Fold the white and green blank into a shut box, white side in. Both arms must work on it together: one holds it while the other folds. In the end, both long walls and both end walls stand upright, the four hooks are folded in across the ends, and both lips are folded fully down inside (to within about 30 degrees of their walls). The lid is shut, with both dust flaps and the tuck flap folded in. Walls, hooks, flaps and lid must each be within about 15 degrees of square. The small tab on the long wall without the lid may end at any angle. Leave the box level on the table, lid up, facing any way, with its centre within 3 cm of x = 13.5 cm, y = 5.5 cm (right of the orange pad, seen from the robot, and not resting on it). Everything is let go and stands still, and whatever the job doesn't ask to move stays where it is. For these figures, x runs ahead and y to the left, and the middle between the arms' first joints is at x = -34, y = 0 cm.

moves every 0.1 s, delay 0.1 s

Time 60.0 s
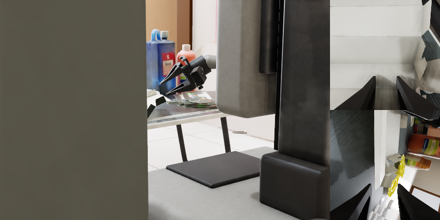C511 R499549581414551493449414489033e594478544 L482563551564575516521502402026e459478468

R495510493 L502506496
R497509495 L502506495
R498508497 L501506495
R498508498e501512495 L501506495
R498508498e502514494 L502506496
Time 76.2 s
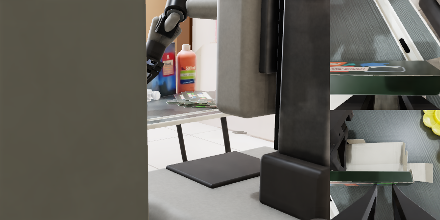C511 R480550574460591490479501598019e575487543 L482563551564575516521503402025e459478468

R497499498 L502506495
L502506495
L502506495
L502506495
R500499498 L502506495
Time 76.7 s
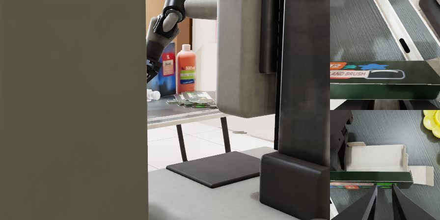C511 R479550574460591490479501598019e574488542 L482563551564575516521503402025e459478468

R500499498 L502506496
L502506495
L501506495
L501506495
L502506495
R505492502 L502506495
R511484505 L502506495
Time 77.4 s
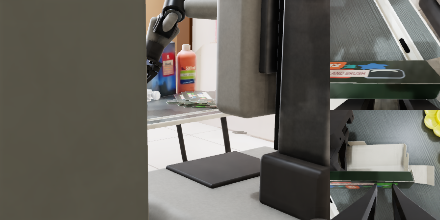C511 R479549573460591490479502598019e573486543 L482563551564575516521503402025e459478468

R501478511501499494480 L502506496
R489478513502499488480 L502506495
R469484512507498490493 L501506495
R458491510510498494500 L502506495
R466501506508499495500 L502506495
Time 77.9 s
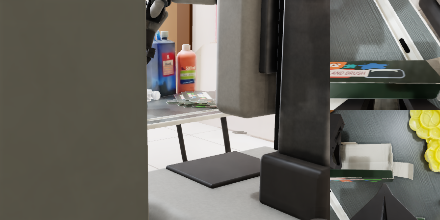C511 R475542579473596496478498598000e564477545 L482563551564575516521503402025e459478468

R479513501504500496500 L502506495
R487519502502500497500 L502506495
R494523503501500497500 L502506495
R497523501 L502506496
R505511501 L502506495
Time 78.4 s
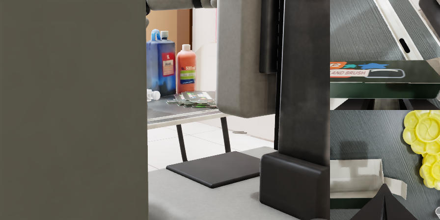C511 R468550581482598501478494597000e549476541 L482563551564575516521503402025e459478468

R517503504 L501506495
R522498508 L501506495
R521499508 L502506495
R517500505e514496506 L502506495
R516500503e513496505 L502506496
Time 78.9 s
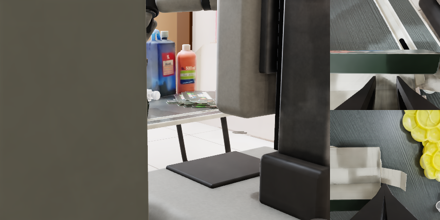C511 R474550582481598502477494597000e555477543 L482563551564575516521503402025e459478468

R517502504 L502506496
R517502505 L502506495
R516504505 L500507495
R516505503 L501506495
R510505501 L501506495
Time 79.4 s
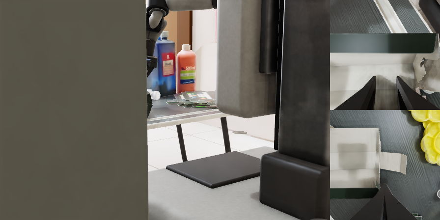C511 R481550584481598502477493597000e561476545 L482563551564575516521503402025e459478468

R505504500 L501506495
R491497496499500499500 L501506495
R479490493498500499500 L502506495
R479490489 L502506495
R485492489 L502506495
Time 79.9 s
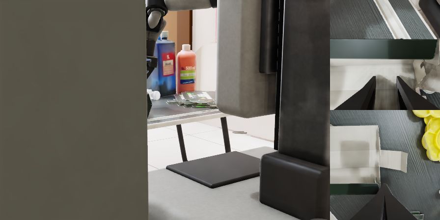C511 R479549584483599501478495598000e560475545 L482563551564575516521503402025e459478468

R495498492498499500500 L502506495
R498500495 L502506495
R498499495 L502506495
R497499494 L502506495
R497499495498500500500 L502506495
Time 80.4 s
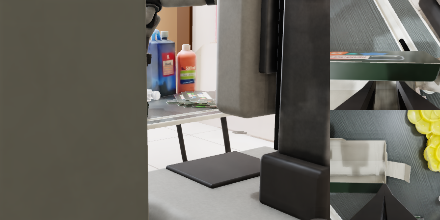C511 R476547581483598500477496597000e557474544 L482563551564575516521503402025e459478468

R497499497 L502506495
R498499499 L502506495
L502506495
L502506496
L502506495
L501506495
L501506495
L502506495
R491499499502501497500 L502506495
R482497498504501495500 L502506495
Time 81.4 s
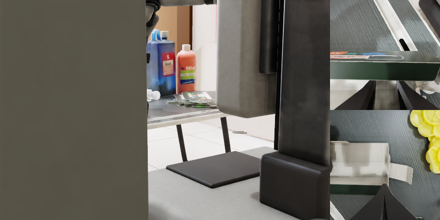C511 R475547580484599499478498597000e555474543 L482563551564575516521503402026e459478468

R479502498505500493524 L502506496
R483509499505499492524 L502506495
R493518500503499495518 L501506495
R497521498 L501506495
R505514501 L502506495
